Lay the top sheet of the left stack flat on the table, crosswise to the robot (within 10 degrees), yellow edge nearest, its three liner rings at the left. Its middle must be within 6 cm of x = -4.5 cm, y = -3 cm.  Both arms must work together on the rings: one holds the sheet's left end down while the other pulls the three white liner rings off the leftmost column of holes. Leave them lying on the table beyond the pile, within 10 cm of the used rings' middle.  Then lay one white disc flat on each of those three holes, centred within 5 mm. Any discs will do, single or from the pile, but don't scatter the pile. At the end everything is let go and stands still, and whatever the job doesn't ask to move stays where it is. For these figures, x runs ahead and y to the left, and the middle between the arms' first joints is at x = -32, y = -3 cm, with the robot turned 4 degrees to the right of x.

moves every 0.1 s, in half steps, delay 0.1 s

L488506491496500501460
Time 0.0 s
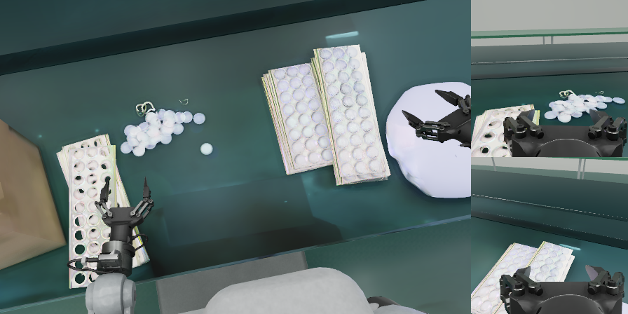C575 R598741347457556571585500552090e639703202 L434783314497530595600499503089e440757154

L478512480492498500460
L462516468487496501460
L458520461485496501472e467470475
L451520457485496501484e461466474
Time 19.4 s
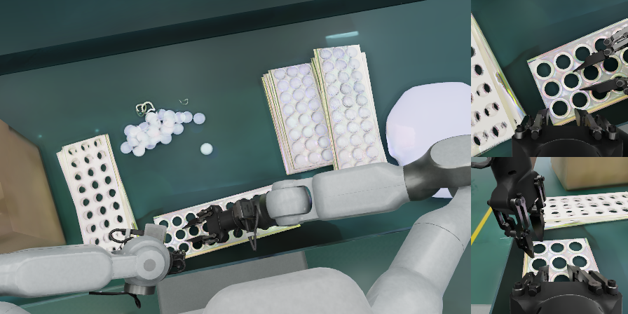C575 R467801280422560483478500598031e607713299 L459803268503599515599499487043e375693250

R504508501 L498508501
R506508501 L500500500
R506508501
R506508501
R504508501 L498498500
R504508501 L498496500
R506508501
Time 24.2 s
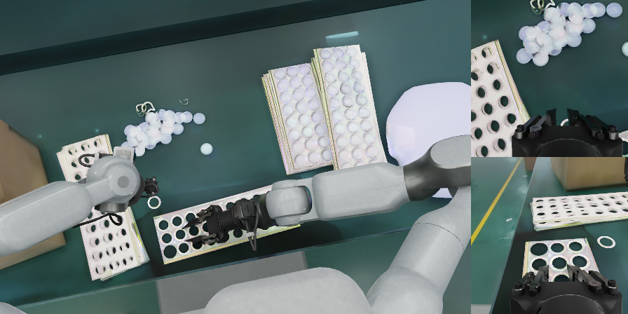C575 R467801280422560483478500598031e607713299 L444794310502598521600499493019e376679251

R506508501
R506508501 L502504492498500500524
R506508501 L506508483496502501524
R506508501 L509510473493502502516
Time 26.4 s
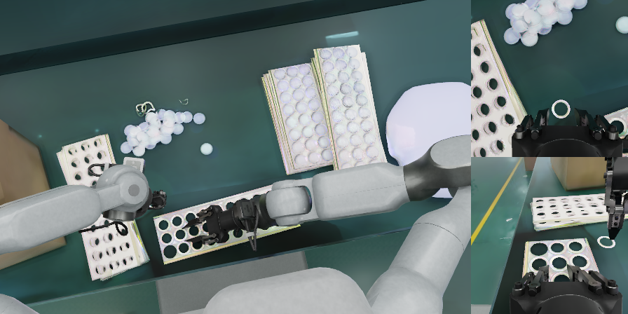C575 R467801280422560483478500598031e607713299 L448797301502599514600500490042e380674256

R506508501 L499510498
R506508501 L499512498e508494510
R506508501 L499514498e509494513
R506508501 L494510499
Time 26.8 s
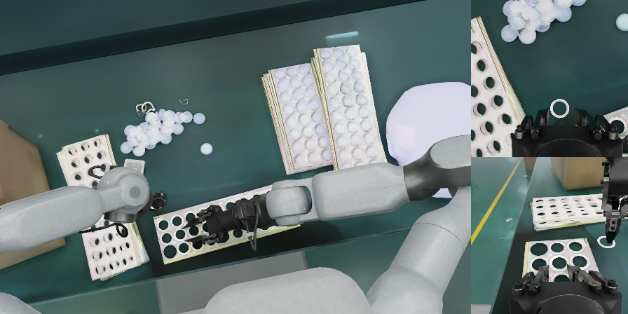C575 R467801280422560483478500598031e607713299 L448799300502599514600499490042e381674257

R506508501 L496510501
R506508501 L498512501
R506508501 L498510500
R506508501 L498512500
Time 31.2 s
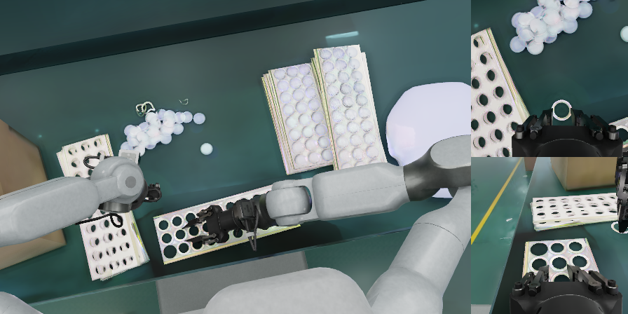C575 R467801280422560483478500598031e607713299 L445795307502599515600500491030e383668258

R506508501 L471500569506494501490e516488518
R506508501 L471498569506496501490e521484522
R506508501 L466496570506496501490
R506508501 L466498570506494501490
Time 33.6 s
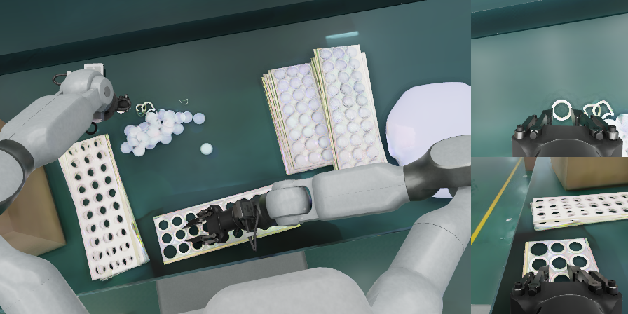C575 R467801280422560483478500598031e607713299 L423800365499596529600500504030e403670279

R506508501 L496516501e514500510
R506508501 L494510501500500500514
R506508501 L496502501500500500514
R506508501 L496504499500500500510
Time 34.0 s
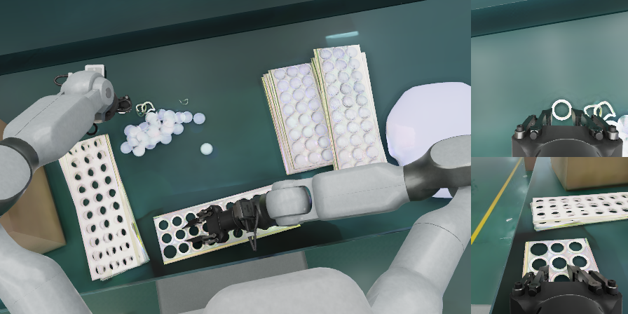C575 R467801280422560483478500598031e607713299 L424802365499596530600500503036e405671281

R506508501 L496504499
R506508501 L496502499
R506508501 L496502499
R506508501
R506508501
R506508501
R506508501
R506508501
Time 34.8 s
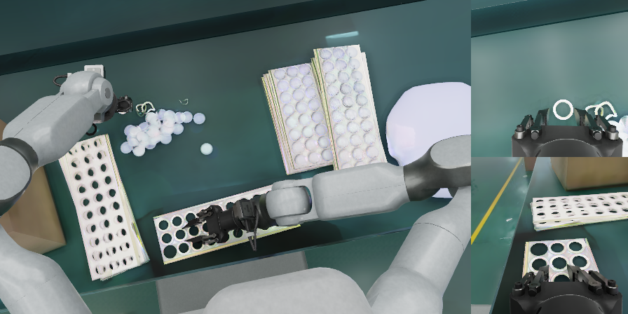C575 R467801280422560483478500598031e607713299 L423803365499595530600500503042e405670280

R506508501
R506508501
R506508501
R506508501
R506508501 L500484498
R506508501 L500466498
R506508501 L508450483
R506508501 L519448465500502500500
R506508501 L528470445498504500500
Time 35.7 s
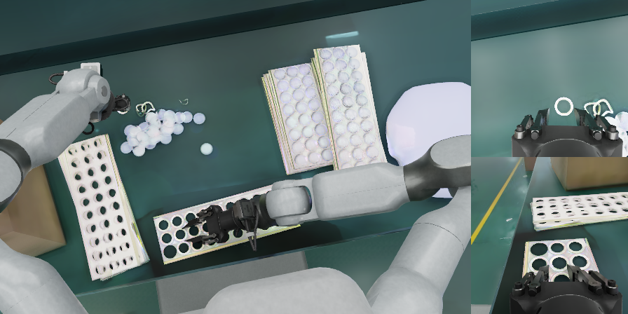C575 R467801280422560483478500598031e607713299 L423796363499596529600500504042e403666278

R506508501 L531488433496506499500
R506508501 L533500426494506501500
R506508501 L532498429496504501500e495472480
R506508501 L534498430496504499500
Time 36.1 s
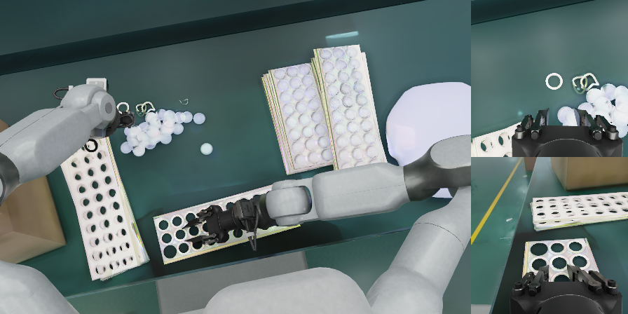C575 R467801280422560483478500598031e607713299 L428794350499596527600501501042e400660273

R506508501 L530498429496506499500
R506508501 L530498429496506499500
R506508501 L530498429
R506508501 L530498429496504499500
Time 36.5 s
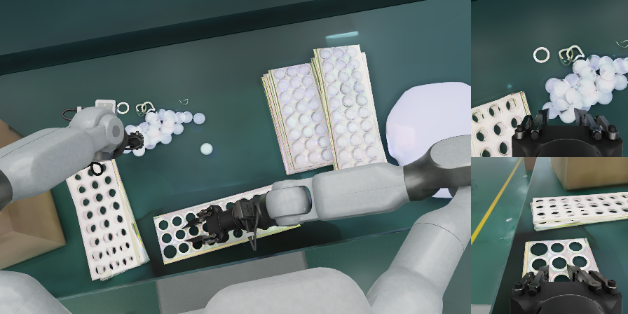C575 R467801280422560483478500598031e607713299 L434793336500597525600500498042e398655269

R506508501 L532500428496506499500
R506508501 L529498431498506501500
R506508501 L530498429496506501500e479500478
R506508501 L532498429496504499500e475506477
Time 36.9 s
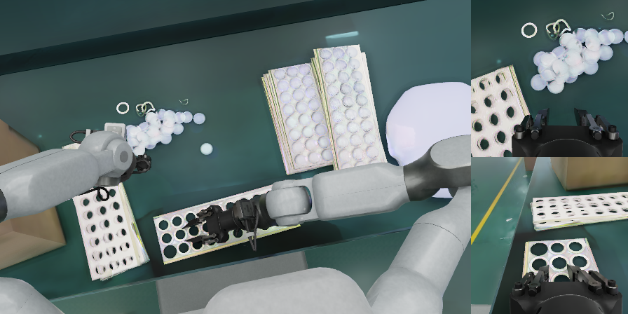C575 R467801280422560483478500598031e607713299 L439794322500597523600501495042e396653265

R506508501 L535498430497504497500
R506508501 L534498428496506499500
R506508501 L529496431496506499500
R506508501 L530498429496504499500e483508486
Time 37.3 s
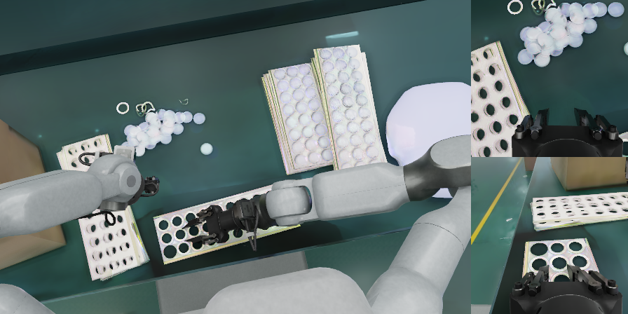C575 R467801280422560483478500598031e607713299 L444794308501598520600500491042e393654262

R506508501 L530498429496504501500e482512487
R506508501 L534500428496506499500
R506508501 L534500428496506499500
R506508501 L530502427496504499500
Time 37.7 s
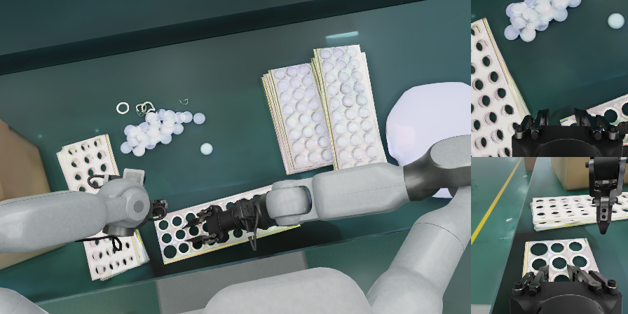C575 R467801280422560483478500598031e607713299 L450793295501598518599501489042e390655260

R506508501 L530506427496504499500
R506508501 L527524432e494534515
R506508501 L523538440e496548526
R506508501 L518526461
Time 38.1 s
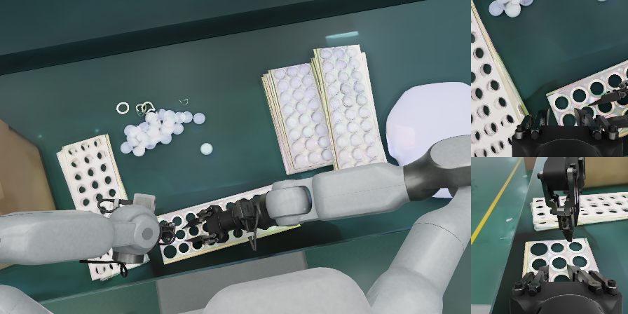C575 R467801280422560483478500598031e607713299 L454797282502599517599501487042e390658262

R506508501 L510524478
R506508501 L507532487
R506508501 L503526488
R506508501 L499512496
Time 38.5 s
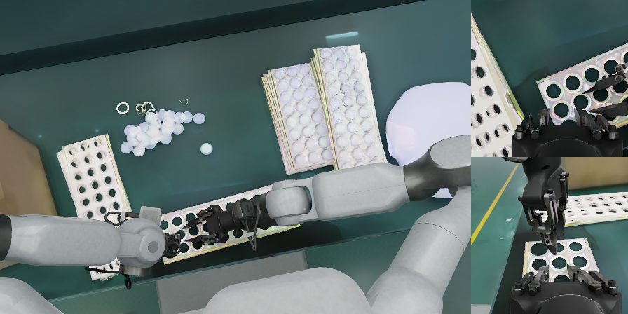C575 R467801280422560483478500598031e607713299 L457803277502599516599500487042e391664266

R506508501
R506508501
R506508501 L500502502500502500478
R506508501 L500502502500502500479
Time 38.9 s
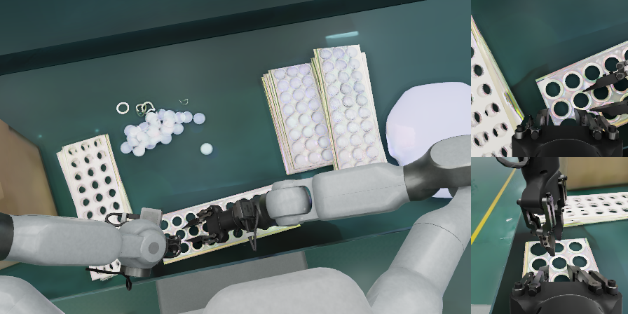C575 R467801280422560483478500598031e607713299 L457803277503599516599499486040e391665267

R506508501 L496502501500500502485
R506508501 L500502502500500500491
R506508501 L500502502500500500491e494506499
R506508501 L500502500500498500491
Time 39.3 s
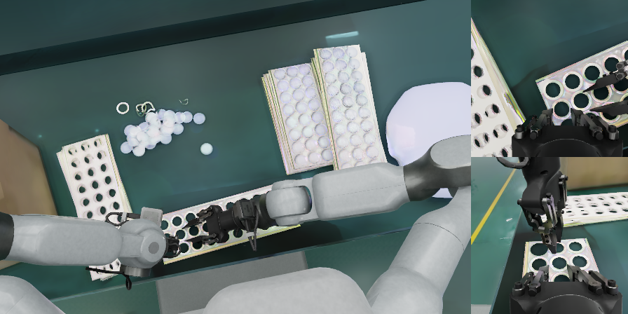C575 R467801280422560483478500598031e607713299 L457803277502599516599500486031e391665267

R506508501 L500494500
R506508501 L500486500
R506508501 L500462502
R506508501 L500442502
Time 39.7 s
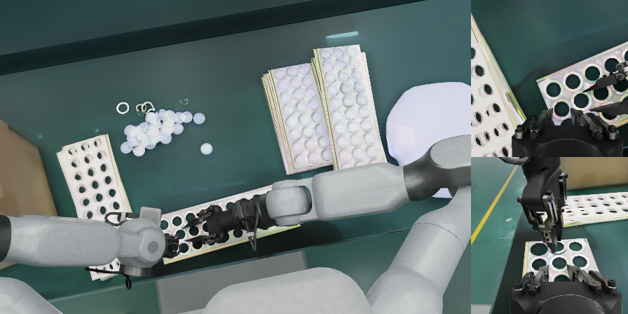C575 R467801280422560483478500598031e607713299 L456801277502599515599500487031e390664265

R506508501 L503458505
R506508501 L503484503
R506508501 L502496499
R506508501
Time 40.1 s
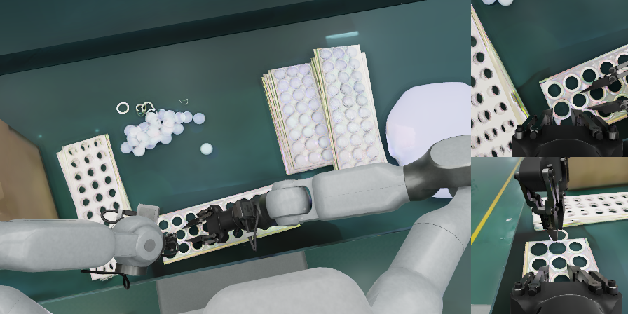C575 R467801280422560483478500598031e607713299 L456795277502599516599500487031e389660261

R506508501
R506508501
R506508501
R506508501
R506508501 L496500517
R506508501 L491500535
R506508501 L485500560504496501490
R506508501 L484498572506496501490
R506508501 L483498576506496499490e491512496
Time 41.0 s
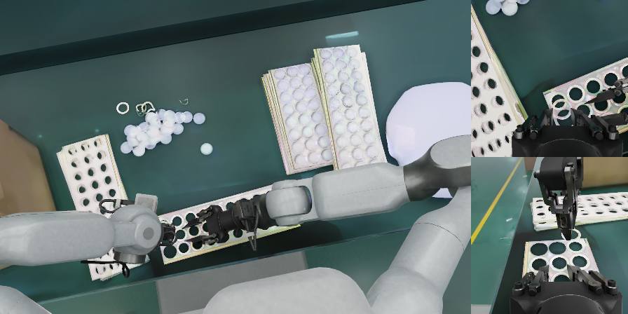C575 R467801280422560483478500598031e607713299 L455795285502599516599500487030e389659261

R506508501 L481498578504496499490e489516495
R506508501 L482500576504494499490
R506508501 L483500576504494499490
R506508501 L482502572504496501490
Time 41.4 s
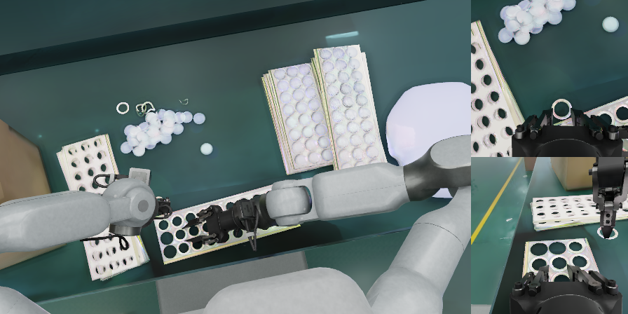C575 R467801280422560483478500598031e607713299 L452794300502598520599500490030e388661261

R506508501 L482502576504496501490
R506508501 L482500574504496501490e500518510
R506508501 L480500575504494501490e498520510
R506508501 L482500574504494499490
